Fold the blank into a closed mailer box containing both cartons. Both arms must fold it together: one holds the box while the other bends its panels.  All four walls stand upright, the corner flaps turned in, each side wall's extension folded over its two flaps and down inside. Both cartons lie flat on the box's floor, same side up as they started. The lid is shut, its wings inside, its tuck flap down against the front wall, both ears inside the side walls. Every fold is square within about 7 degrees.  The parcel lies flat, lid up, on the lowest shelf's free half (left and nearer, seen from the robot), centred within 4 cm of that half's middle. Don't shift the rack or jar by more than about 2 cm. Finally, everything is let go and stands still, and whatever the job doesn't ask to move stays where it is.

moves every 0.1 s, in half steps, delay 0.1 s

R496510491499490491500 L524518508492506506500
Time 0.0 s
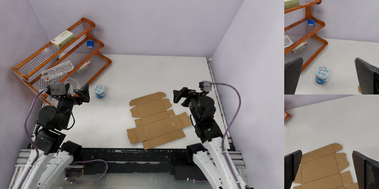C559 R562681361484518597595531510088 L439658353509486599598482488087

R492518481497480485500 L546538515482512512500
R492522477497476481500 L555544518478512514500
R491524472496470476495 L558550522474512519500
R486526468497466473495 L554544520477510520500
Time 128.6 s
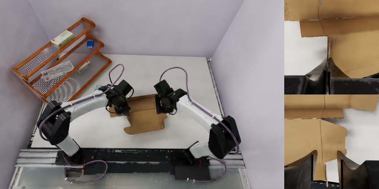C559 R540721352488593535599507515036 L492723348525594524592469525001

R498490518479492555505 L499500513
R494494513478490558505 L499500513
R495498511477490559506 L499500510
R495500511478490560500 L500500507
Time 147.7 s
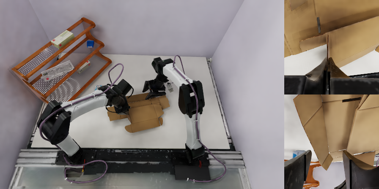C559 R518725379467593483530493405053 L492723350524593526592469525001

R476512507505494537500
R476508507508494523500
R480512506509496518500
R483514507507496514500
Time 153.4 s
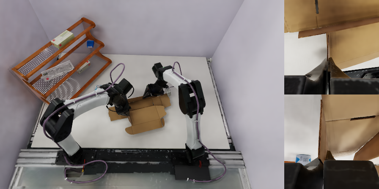C559 R517734381463592489527499404002 L493725348526595518592470525001

R508526516498508489500 L511498483490508492500
R507528514496508491500 L511498483493508493500
R506528513496508491500 L511498483493508493500
R506528513496508491500 L509498484493508493500
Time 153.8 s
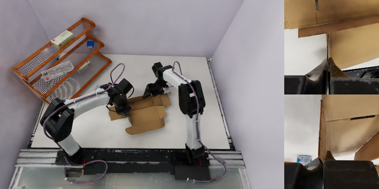C559 R517734381464593489527499404002 L493725347527595517592470525001

R507526510497506492500 L508498487493506493500
R504518507497504495500 L508498490494506494500
R502508506 L506500494497504495500
R502504506 L505500497
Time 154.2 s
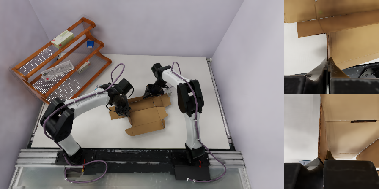C559 R518737382467594488525497403001 L494724346529595513592468524001

R501504504 L504500499
R502502503
R502502503
R502502503
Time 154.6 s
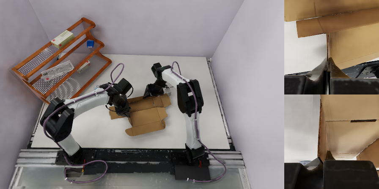C559 R518737382467594488524496403001 L494724346530595512592468524001

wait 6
R500502500
hold
R499502498503500501514
R502502499502500499514
R501502494500500500512
R505500482 L491502497497496507500
R506500477494496499500 L486504493497496509500
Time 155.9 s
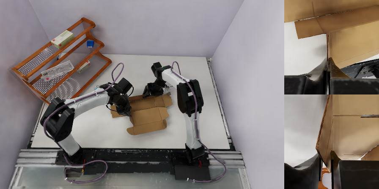C559 R517737385467594492522500402014 L496724347534593514591464521001

R506500477494494499500 L486504493497496509500
R506498479494494499500 L487502494497496509500
R503492486497496499514 L488502496497496507500
R502490489497496499514 L491500501499496506500
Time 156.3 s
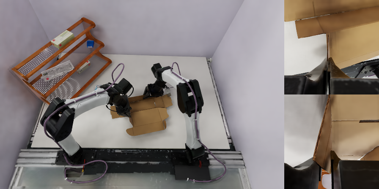C559 R518739384467594491522498402016 L495724346533594512591465522001

R501492490498496501510 L492500503501496504500
R500490493 L494500502
R499492496 L496500501
R499492498 L496500501
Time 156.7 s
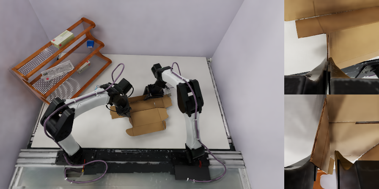C559 R518739383468594489523496403028 L495724346532594512591466522001

R504474502 L497500502
R509458506
R514446510
R513436516
